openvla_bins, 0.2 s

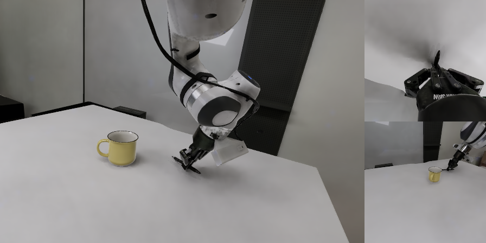R 14 143 683, -42 71 56, -72 12 -68, 11. Camera 360, 14 -94 -30

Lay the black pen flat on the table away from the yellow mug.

128 131 129 128 128 128 0
